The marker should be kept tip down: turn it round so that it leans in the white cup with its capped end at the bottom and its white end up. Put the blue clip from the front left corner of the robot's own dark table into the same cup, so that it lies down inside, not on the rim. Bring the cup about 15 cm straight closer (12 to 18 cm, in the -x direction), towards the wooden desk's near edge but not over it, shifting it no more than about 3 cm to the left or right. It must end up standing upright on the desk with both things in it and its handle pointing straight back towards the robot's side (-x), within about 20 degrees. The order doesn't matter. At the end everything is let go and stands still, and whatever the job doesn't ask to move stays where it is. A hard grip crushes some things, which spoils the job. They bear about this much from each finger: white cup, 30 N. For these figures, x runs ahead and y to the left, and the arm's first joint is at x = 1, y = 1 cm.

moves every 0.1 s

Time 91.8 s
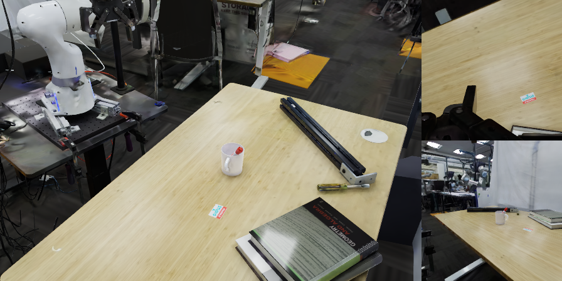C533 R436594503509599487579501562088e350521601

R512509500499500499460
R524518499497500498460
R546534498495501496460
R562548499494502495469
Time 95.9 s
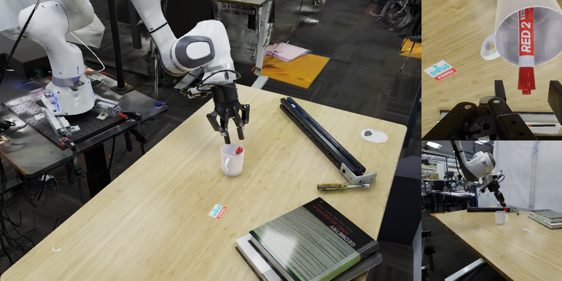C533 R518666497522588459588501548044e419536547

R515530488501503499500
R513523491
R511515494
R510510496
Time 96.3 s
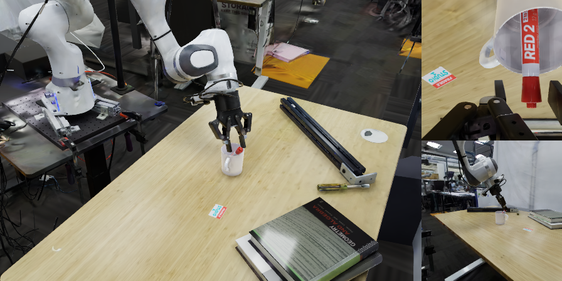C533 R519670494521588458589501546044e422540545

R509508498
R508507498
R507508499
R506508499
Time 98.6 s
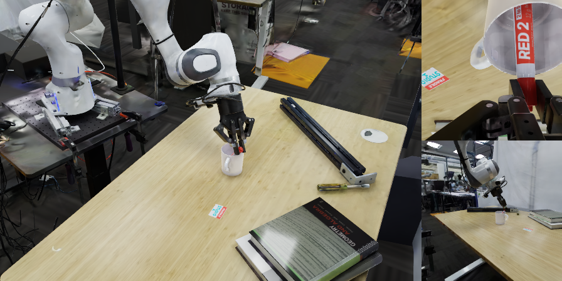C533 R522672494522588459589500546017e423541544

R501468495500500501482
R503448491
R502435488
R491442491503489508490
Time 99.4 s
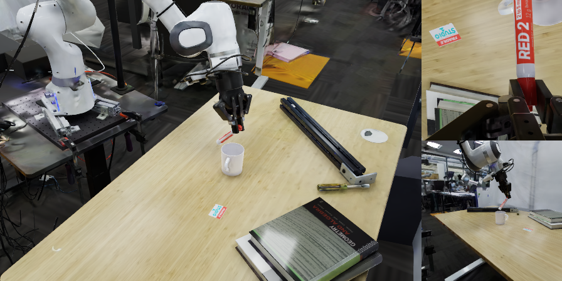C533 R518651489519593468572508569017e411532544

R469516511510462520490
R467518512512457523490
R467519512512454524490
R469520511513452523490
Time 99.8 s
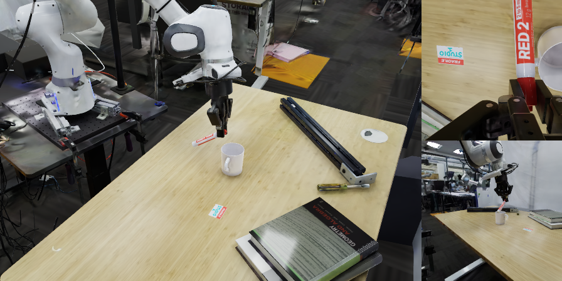C533 R506656492506598481535515592017e408532541

R471523511512452523490
R473525509512452522490
R473529509509451522490
R473531507507451521490
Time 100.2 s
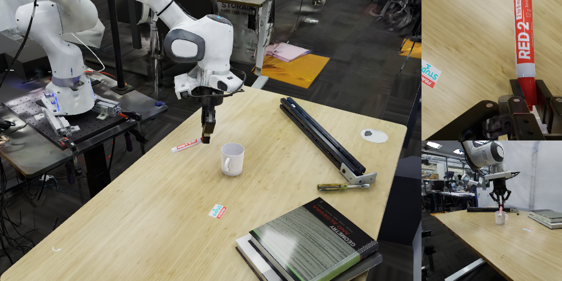C533 R494664496488598488484510598017e408534537

R471536505502450519490
R468541505499449518490
R465545507496449517490
R464548507494449515490
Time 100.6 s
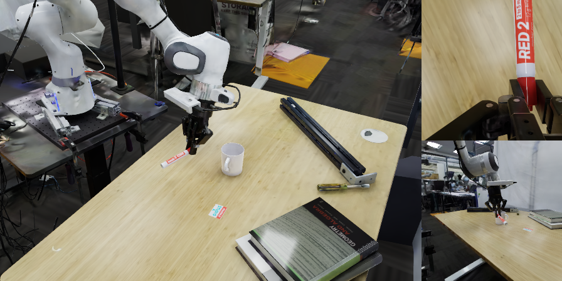C533 R482676498476594475436504577017e410537535

R470545506495455511490
R475542506496460509490
R487535503498473505490
R498530501500484502490
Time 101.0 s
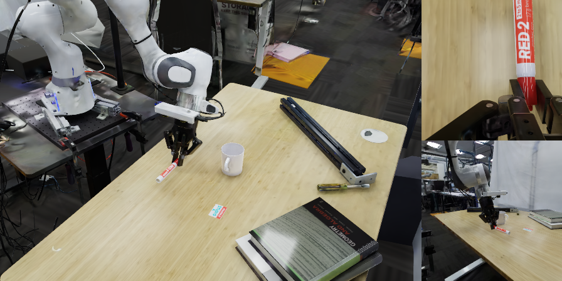C533 R472689500478590462413499549017e412539535

R507519499501492500490
R511511498501496499490
R513506497501498498490
R514504496501499497490
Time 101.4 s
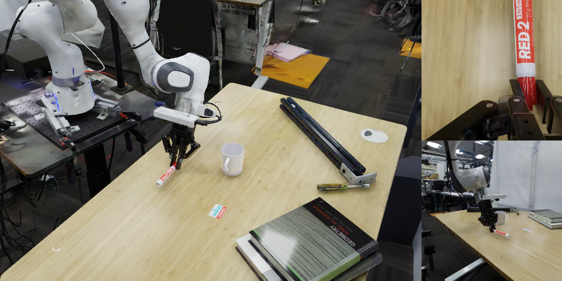C533 R471692500478589461411498545017e413540534

R514503496
R513503496
R511503496
R508504498
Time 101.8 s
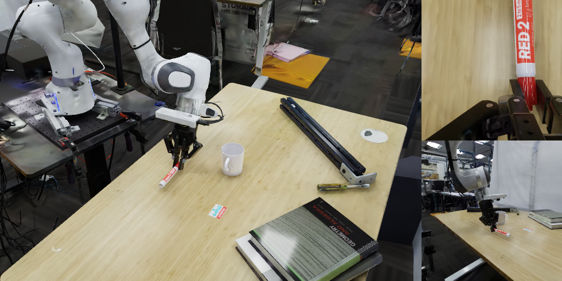C533 R473692500481590461411500545017e414541534

R504504499
R502503500
hold
hold
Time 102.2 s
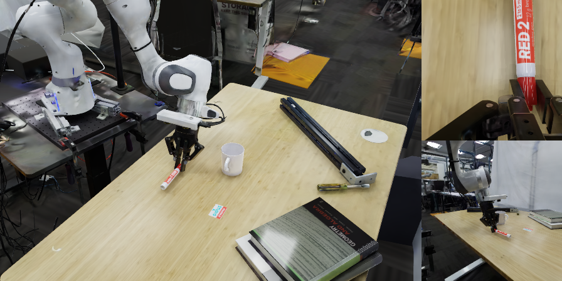C533 R474693499481590462411500545017e414542533

R499498500
R499498500
R499498500
R499498500
R499498500
R499498500
R499498500
R499501500
R499503500
R499503500
R499503500
R500503501500500500514
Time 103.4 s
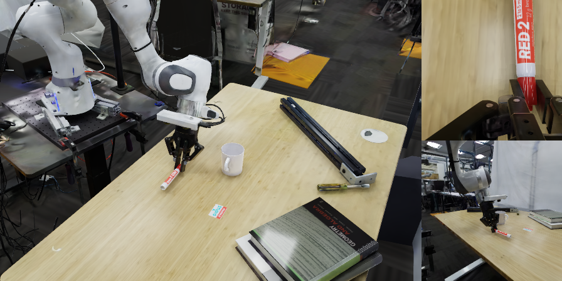C533 R474693499481590461410500544017e414542533

R500503501500500500514
R500503501500500500514
R500503501500500500507
R500503501
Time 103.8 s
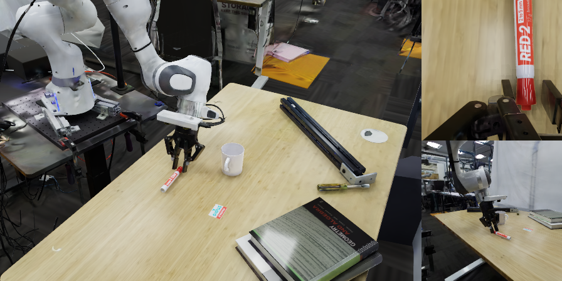C533 R474694499481590461410500544031e415542533

R500502501
hold
hold
hold
hold
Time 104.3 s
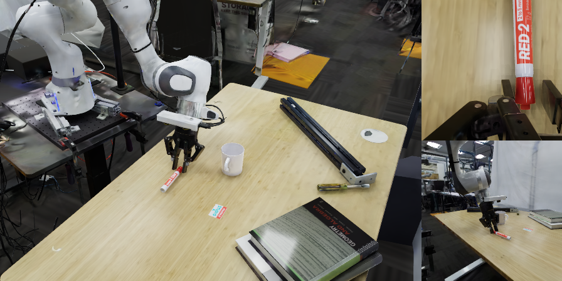C533 R474694500481590461410500544031e415542533

hold
R503483502
R505465505
R521442503508498497508
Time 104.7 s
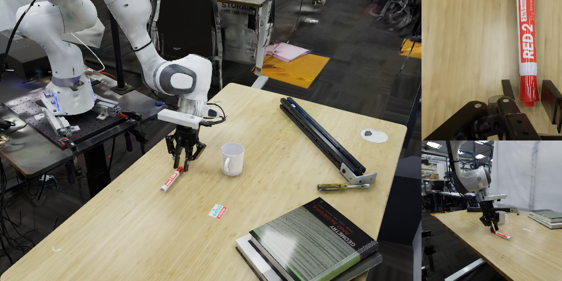C533 R475693499482590461410501544031e414542533

R534423501515496495508
R552421492521494492506
R563428485525492490500
R569454484525492490500
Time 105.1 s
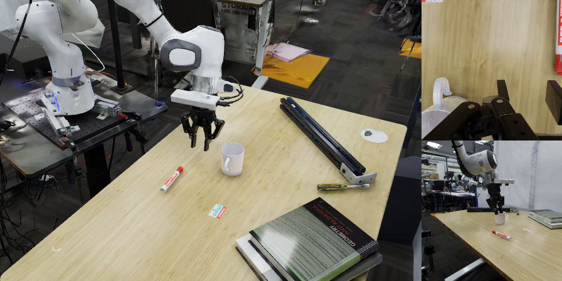C533 R493669497493597478409502540039e407535536

R572477486525492492500
R559496492521494496500
R549506498519495497500
R530509503514496499500
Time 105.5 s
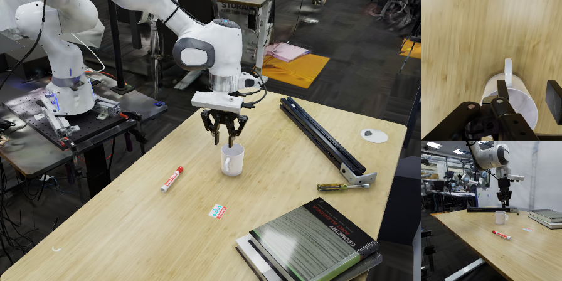C533 R510665492500600492407503536039e409542529

R517506505511497500500
R507502508508498501500
R503497509506498502500
R500495509505498502500
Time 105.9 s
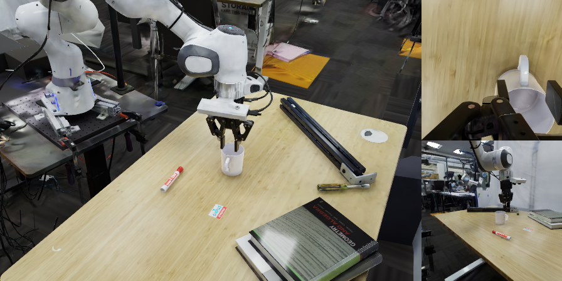C533 R513667492501600496407502536039e411547525

R499495509505498502500
R499496506504498502500
R498498503503499501500
hold
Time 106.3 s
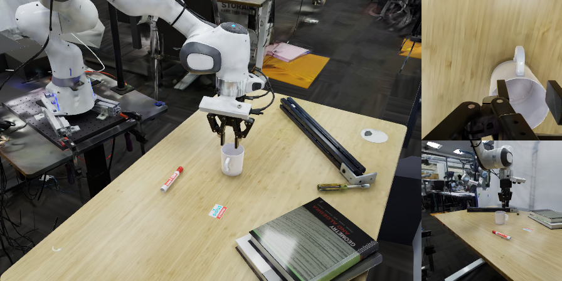C533 R513666494500600500406500534039e411546526

hold
hold
hold
hold
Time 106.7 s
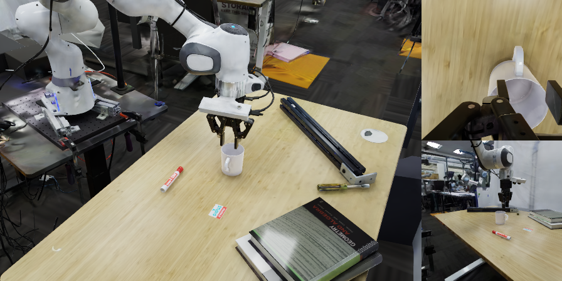C533 R513666494499600501406499534039e411547525

hold
hold
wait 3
R495513493499502500500
R491526485499504500500
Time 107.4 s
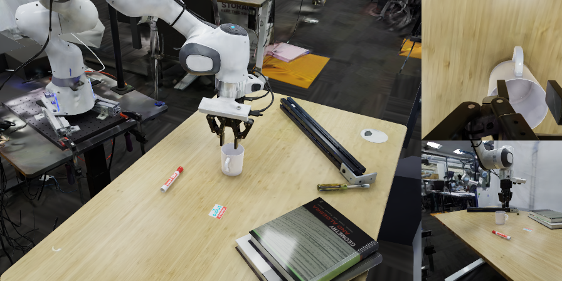C533 R512667493499600501406499535039e411547525

R491540485499504500500
R496550488499504499500
R502547494498502498500
R507540500497501498500
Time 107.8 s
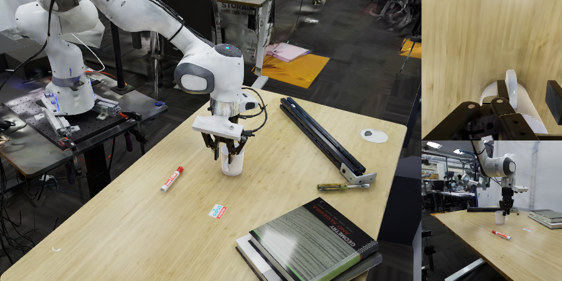C533 R509679491499600504407497537039e412552521

R509525500496501499500
R510512497495501499500
R509504494495502499500
R507501492494502499500
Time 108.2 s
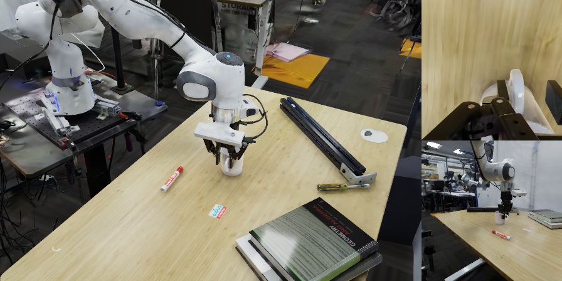C533 R510683493499600505407497537039e414555520

R505501491495502499472
R504502492495501499472
R503502494496501499475
R502501497497501500485
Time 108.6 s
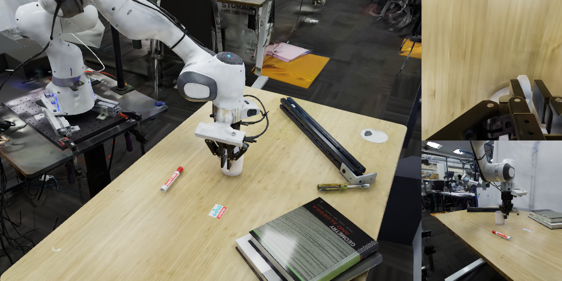C533 R511684491500600501408499538014e415556521

R501500499498500500495
hold
hold
R498499499
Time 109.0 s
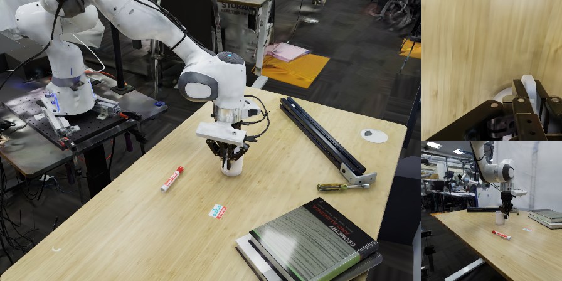C533 R511684491500600500408500538011e415556521

R498499499
hold
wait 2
R489499508
R479499516
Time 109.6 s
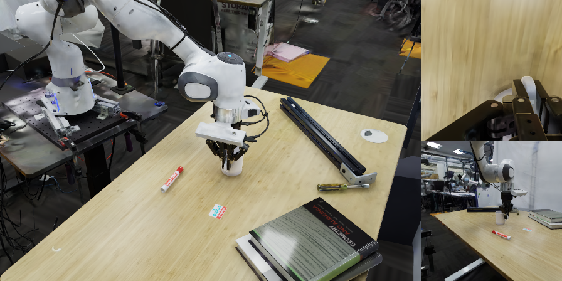C533 R511684491500600500408500538011e415555521

R464499528
R452498536
R443496541500501501500
R438496545
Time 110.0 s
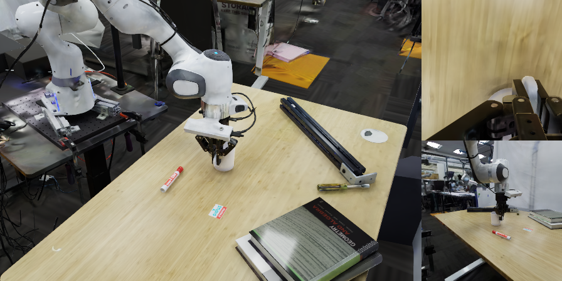C533 R502685499500600500408500538011e411548524

R436496547500506501500
R438494546500510501500
R443493542500523500500
R447492538499535500500
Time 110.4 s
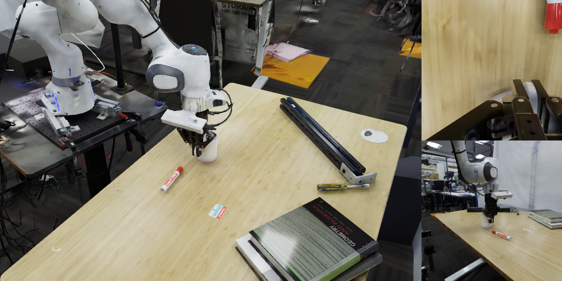C533 R486686511500600501414500551011e406539530

R457492532499544500500
R465492528500548501500
R475492526500550501500
R482493526500551500500
